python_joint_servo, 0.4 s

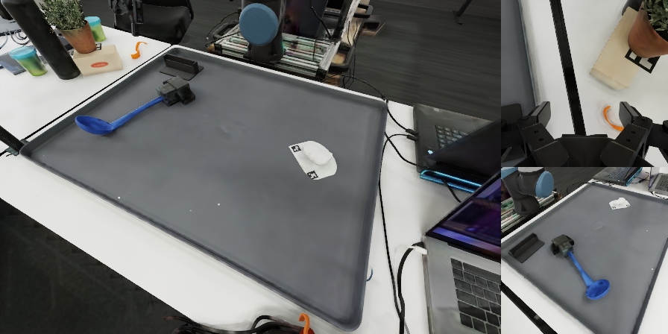R joints -258 -88 131 -145 -74 -65, 290 -400 113, 32 -15 -94, -21 -97 8, 81. Camera 836 313 412, -54 -24 -81, -42 91 2
arm.servo_j([-4.508, -1.541, 2.283, -2.530, -1.286, -1.141])
arm.gripper.move(0.081)

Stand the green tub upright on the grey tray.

arm.servo_j([-4.794, -1.333, 2.102, -2.420, -0.963, -1.508])
